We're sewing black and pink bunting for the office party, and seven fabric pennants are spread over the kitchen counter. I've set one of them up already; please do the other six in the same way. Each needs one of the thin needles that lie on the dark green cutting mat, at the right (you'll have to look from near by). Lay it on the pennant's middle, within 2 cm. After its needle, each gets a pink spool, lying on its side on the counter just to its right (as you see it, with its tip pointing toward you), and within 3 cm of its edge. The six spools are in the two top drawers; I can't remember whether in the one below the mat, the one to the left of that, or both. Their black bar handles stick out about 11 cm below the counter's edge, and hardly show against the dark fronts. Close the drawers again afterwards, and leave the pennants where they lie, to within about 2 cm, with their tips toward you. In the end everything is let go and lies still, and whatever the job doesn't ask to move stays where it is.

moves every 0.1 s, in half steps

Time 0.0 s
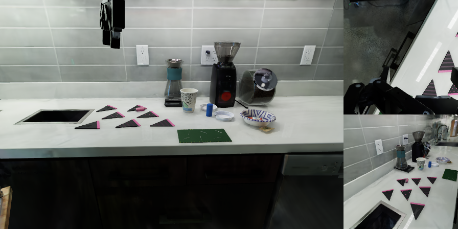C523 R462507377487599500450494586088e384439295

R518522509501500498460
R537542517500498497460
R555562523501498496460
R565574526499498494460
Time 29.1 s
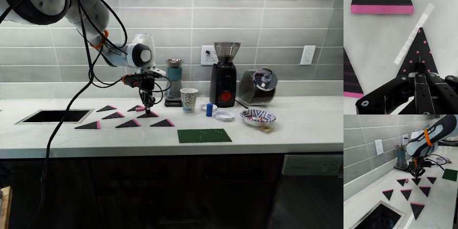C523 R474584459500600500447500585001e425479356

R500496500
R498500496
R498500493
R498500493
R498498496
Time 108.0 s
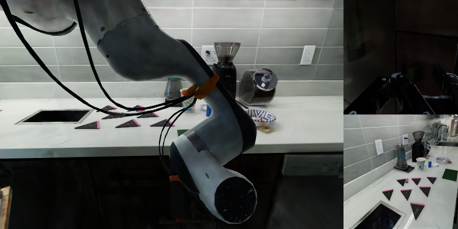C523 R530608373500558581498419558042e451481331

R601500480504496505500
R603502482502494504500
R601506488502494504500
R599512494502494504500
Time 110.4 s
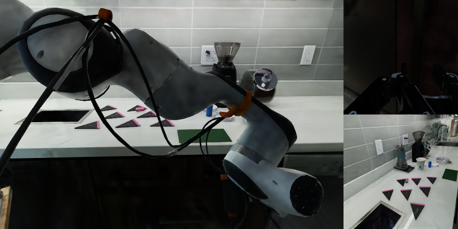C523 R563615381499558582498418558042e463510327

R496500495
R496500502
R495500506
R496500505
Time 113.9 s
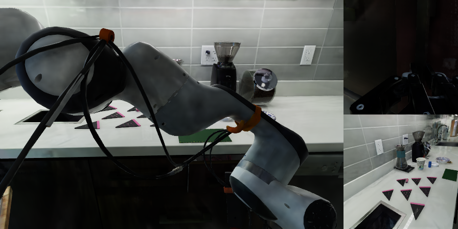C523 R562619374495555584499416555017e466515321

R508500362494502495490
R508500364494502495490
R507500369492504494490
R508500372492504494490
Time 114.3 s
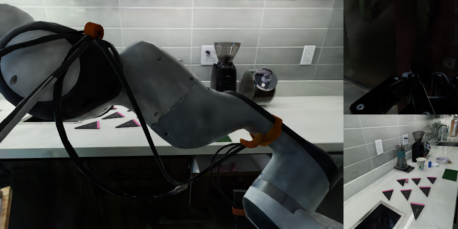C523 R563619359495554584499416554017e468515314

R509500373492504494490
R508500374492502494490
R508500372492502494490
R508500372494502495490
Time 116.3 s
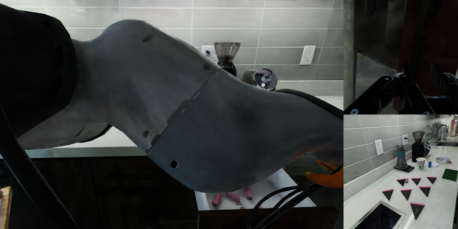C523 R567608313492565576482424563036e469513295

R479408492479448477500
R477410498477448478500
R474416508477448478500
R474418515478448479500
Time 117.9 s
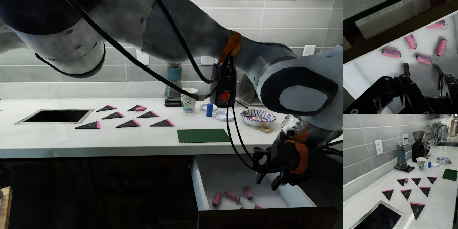C523 R567590347486597520407480531036e459496328

R466490549477450481500
R467490548477450481500
R468490543479454482500
R469490535481458486500
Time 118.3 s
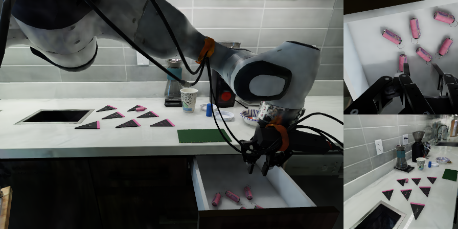C523 R566591359495600507401494511036e454494337

R469488522484464488500
R473490510489474494500
R473492500494484498500
R475492494496488502500
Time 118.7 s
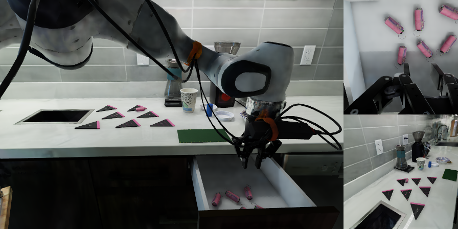C523 R565591365500600502400500501036e451494342

R477494491496490502500
R478494493496492502500
R478496499496492502500
R480498500497492500500
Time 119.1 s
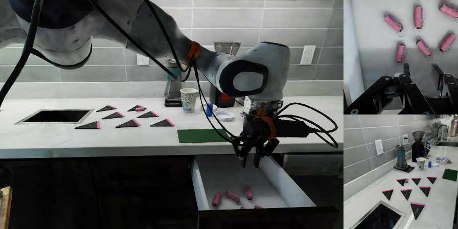C523 R564591367500600501400500499036e450494343

R481498499497494500500
R483498493496494502500
R482500487498494503500
R482500484498496503500
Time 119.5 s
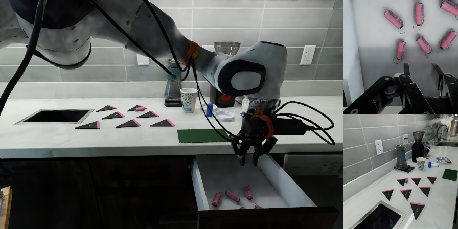C523 R564591368501600501400501498036e450494343

R483500483
R483500483
R485498487
R486494492
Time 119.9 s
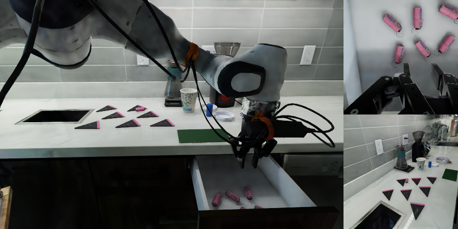C523 R563592367500600500400500497036e450493343

R490490497
R493490500
R494492501
R497496500
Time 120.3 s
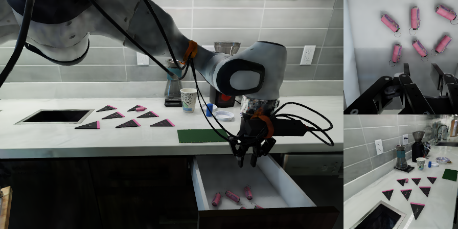C523 R562591366499600500400499496036e449492343

hold
hold
R503504500
R503502502
R503502502
R503502502
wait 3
R493520502500496500500
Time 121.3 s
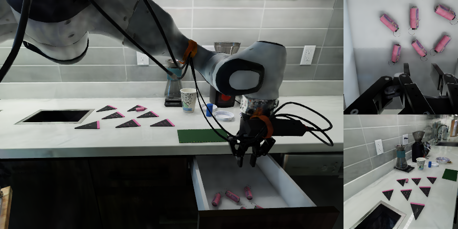C523 R561591366499600500400499496036e448491343

R482540504500490500500
R476552505498476499500
R474556501498466499500
R478552499497458500500
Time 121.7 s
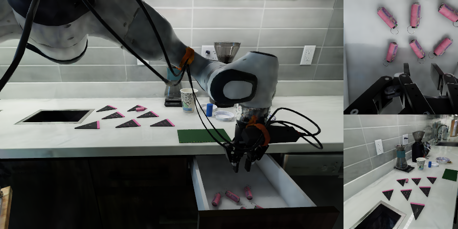C523 R559598368500600500401500484036e448492344

R482548497499454502500
R488546496500454500500
R492548494500454500500
R496550492500452500500
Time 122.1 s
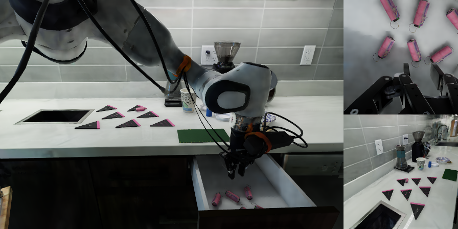C523 R556604369499600500408499460036e448492345

R499552492500452500500
R502554491500452500500
R504552491500456500500
R504540491500468500500
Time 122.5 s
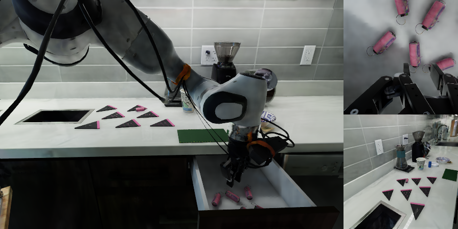C523 R555611368499600499420499439036e450495344

R506534492500480500500
R508530493500488500500
R508528493500494500500
R509528494
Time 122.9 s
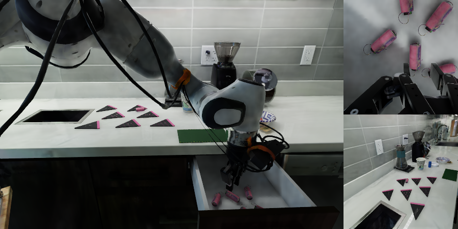C523 R554615368499600499425499434036e450496344

R510530493500496500500
R512530494
R512530494
R514522495
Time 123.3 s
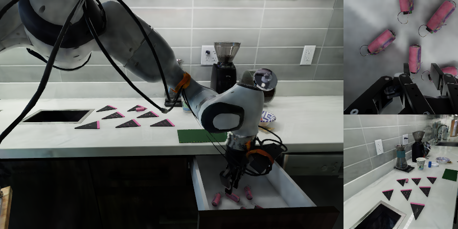C523 R554618368499600499426499433036e451497344

R514516495
R515512496
R515510496
R515510496
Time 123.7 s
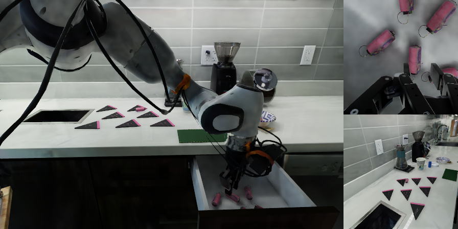C523 R554618368499600499426499433036e451498344

R515510496
R512510497
R508508499
R503504502
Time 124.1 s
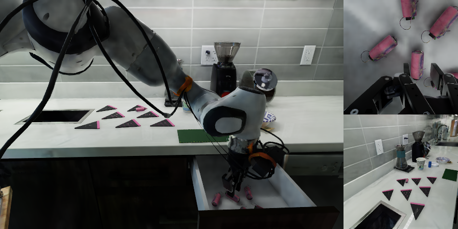C523 R556620367500600499426499433036e452500343

hold
R496498502
R494496501
R494496501
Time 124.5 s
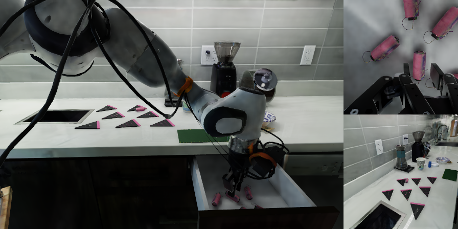C523 R556620367500600499426500433036e452500343

R496496499
R496496499
R497496498
R497496498
R498496499
R496520499
R496542499500504500500
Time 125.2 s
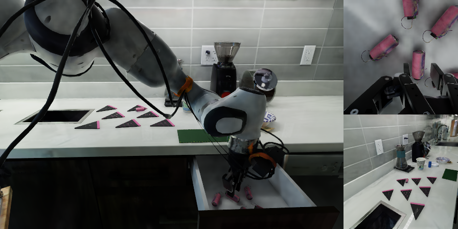C523 R556620367499600499426499433036e452500343

R497546500
R500544500
R508530503
R512518507
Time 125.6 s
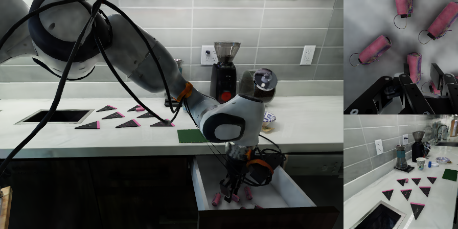C523 R554625366497600498426497433036e453503343

R514512508504502495500
R513510510504502495500
R511510508504502495500
R510510507
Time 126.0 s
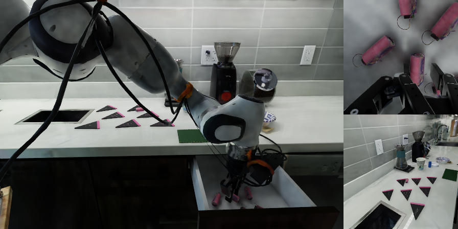C523 R555625367498600500426498433036e453503343

R506508505500502497464
R503506502500502497464
R502502501500502500467
R500500500500502500476
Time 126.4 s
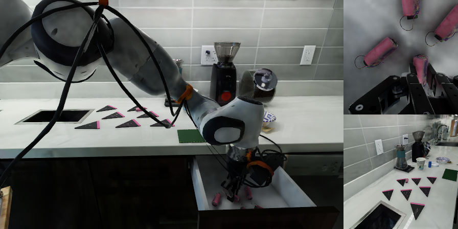C523 R555626367499600500426499433019e454504343

R500498500500502500481
R498498499500500500481
R498498499500500500481
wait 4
R498482499
R498464499
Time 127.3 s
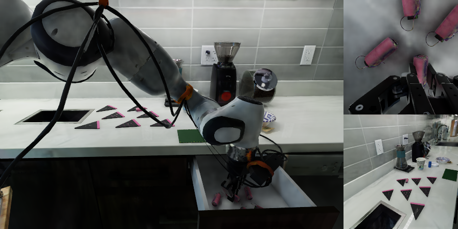C523 R556626368500600500425500433019e453504343

R498416499
R496372499
R484338498498506503490
R468324493495512506490
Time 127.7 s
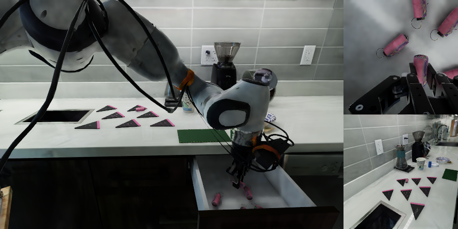C523 R559614370502600502425503434019e453498342

R447324498495524506490
R434332501495534506490
R420346511494538508490
R411358513494542508490
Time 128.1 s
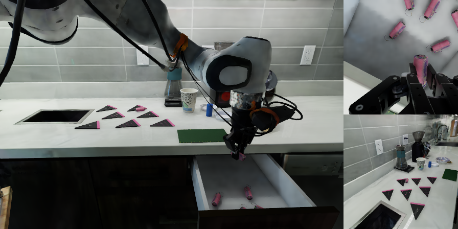C523 R557588374502600503416503446019e446483341

R404390519494538508490
R402418522494534505490
R398452524494530505490
R394476526494528505490
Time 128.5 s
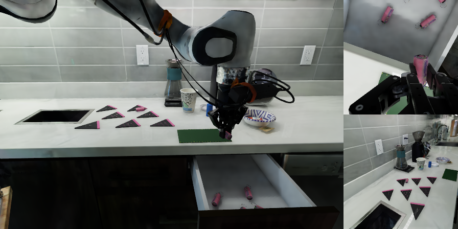C523 R545573382501600502407502463019e436472342

R395490527494528505490
R400494528495528504490
R404496529494528501490
R407494528494528501490
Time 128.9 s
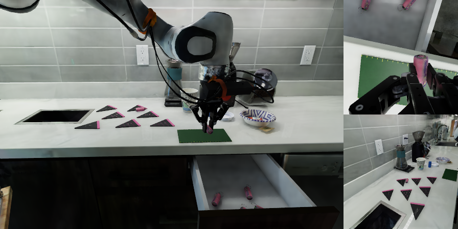C523 R533573391499600502403500477019e429468344

R407492528496528499490
R409492530496528499490
R410492528496526499490
R410492528496526499490
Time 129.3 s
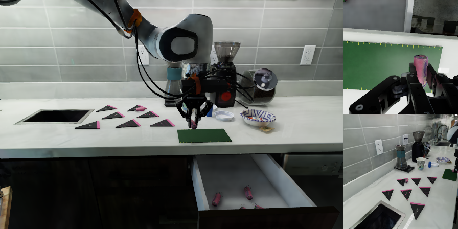C523 R521573401499600501400499491019e423465345

R411492526496528499490
R413492527496528499490
R413494527496528499490
R414494529496528499490
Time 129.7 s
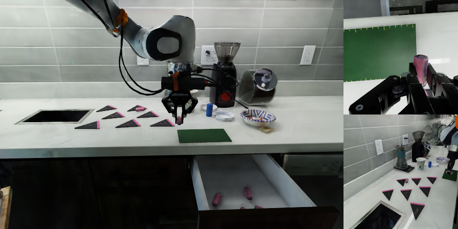C523 R509573410499600501400499505019e417463347

R415494527496526499490
R417494528496526499490
R418494527497526498490
R420494528497528498490
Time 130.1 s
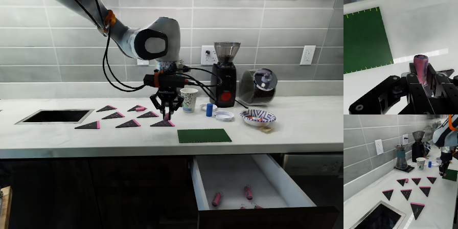C523 R497574419499600501402499519019e412461348

R418494527497528498490
R420494528496528499490
R420494528496528499490
R421494529496526499490
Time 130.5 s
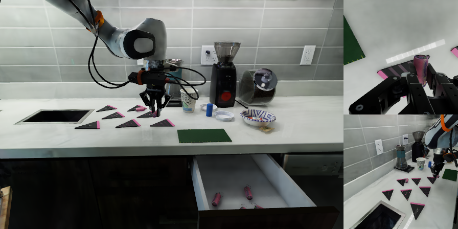C523 R485574427499600502406498533019e407461349

R421494529496526499490
R421496529497526498490
R422496532497528498490
R423498533497528498490
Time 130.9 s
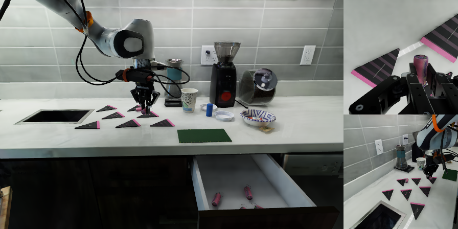C523 R474573436499600502411498546019e402461351

R425498534496526499490
R427500535494526498490
R429500539494526498490
R431500543495526496490
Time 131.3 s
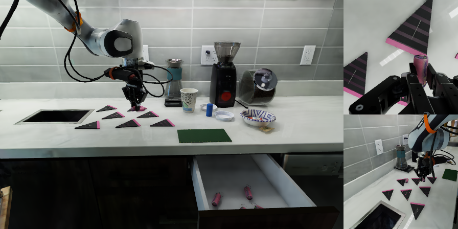C523 R461573443498600503418497557019e398461352

R432502545495526496490
R434504546492528497490
R434506549492528497490
R434506549492528497490
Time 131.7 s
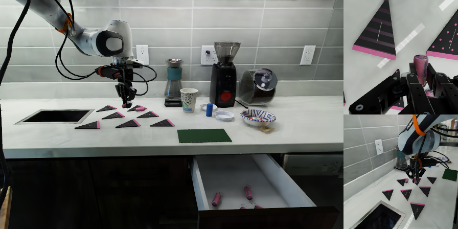C523 R451573451499600503426497567019e394462353

R434506549491526498490
R434506549493526500490
R433504550493526500490
R430504551493528500490
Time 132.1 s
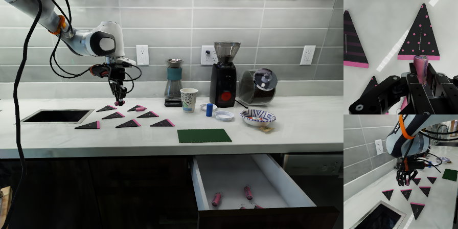C523 R440573460499600503436497577019e390465357

R429506552493528500490
R429508552493528500490
R452508534493520500490
R460518530493518500490
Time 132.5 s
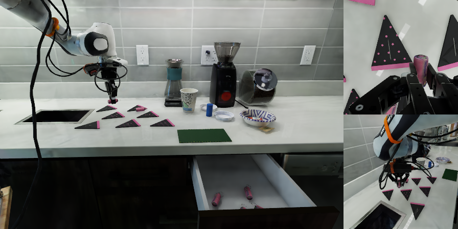C523 R429574469500600503447498585019e387470361

R464524525494518501490
R465526524494518501490
R474520515493512500490
R482524507493508500490
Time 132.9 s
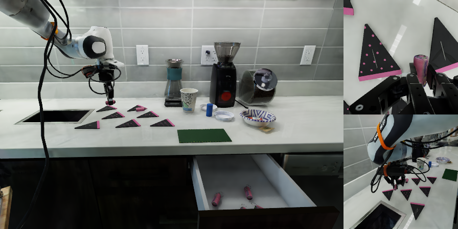C523 R424577473500600503454498589019e385474363

R490526500493504500490
R494528498494502501490
R495526496
R497524498
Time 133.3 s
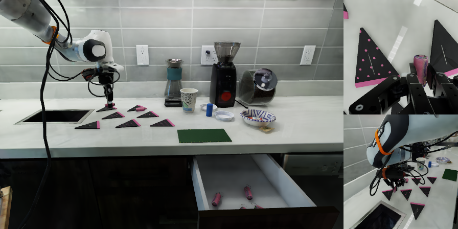C523 R424581473500600501455499589019e385476365

R497522500
R497520500
R498520503498502499490
R499516502
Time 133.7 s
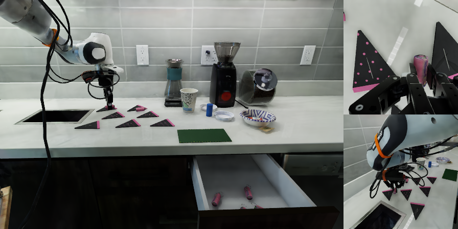C523 R423583473500600501455499589019e385477365

R500510503
R502506501
hold
hold
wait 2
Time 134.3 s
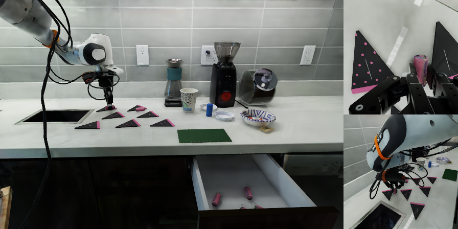C523 R423584473500600501455499589019e384477366

hold
hold
hold
hold
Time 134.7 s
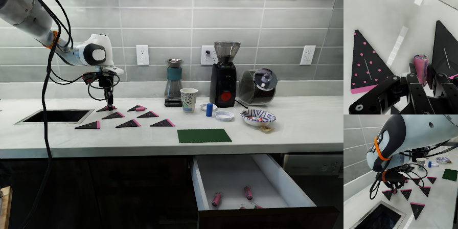C523 R423585473500600500455500589019e384478366

hold
R498498496
R498508496
R498518496
R500518497499500502514
R498514499499500502509
R499508502500500500509
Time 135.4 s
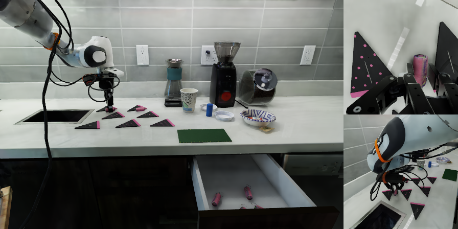C523 R423587472500600499456501590027e385479367

hold
hold
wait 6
R502478501
R502456501
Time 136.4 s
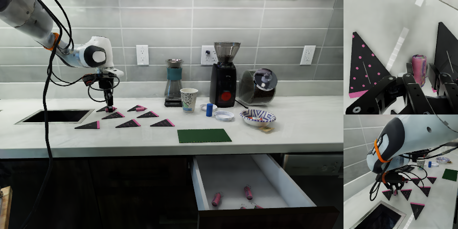C523 R423587473500600500456500590028e385479367

R518436486502498501500
R533420465499496502500
R554432440495494504509
R567450423495490504509
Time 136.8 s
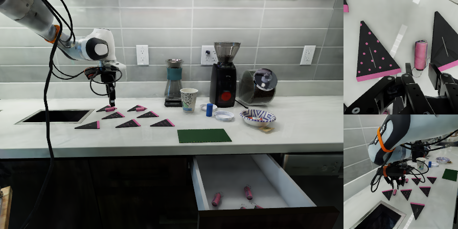C523 R428578473499600502456498590034e387476365

R572472409494486505506
R571486403492484504500
R567492403492484504500
R563492405495484504500
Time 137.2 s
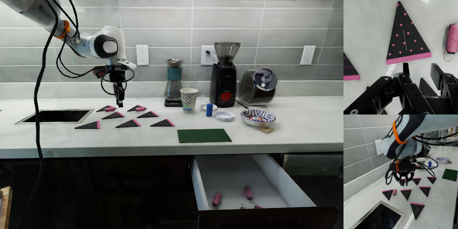C523 R440577464497600499453499588037e392471361

R562490406495482504500
R563488408495482504500
R565488409496482505500
R565488409496484505500
